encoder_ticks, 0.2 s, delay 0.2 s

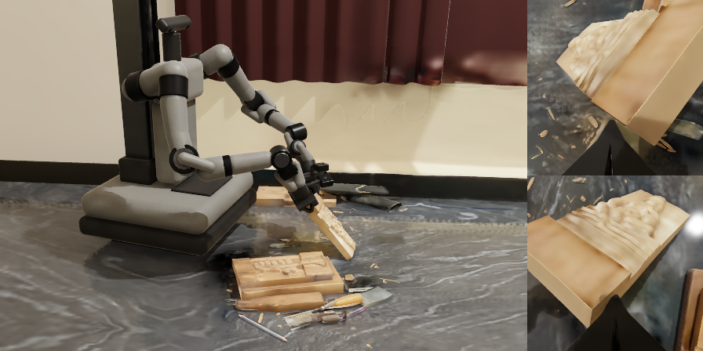R joints -16 21 -25 -99 25 68 -24, 489 -22 174, 20 55 -81, 62 -71 -34, 0. L joints -22 41 -42 -107 31 48 -9, 475 99 167, 40 -39 -83, -71 -71 -1, 0. Camera 952 -1632 905, -34 88 -34, 93 36 0
1867,2284,1765,919,2330,2821,1774,0,1802,2511,1574,836,2402,2599,1941,0

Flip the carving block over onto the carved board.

1621,2358,1640,1007,2295,2775,1431,0,1706,2505,1573,703,2500,2749,1964,0
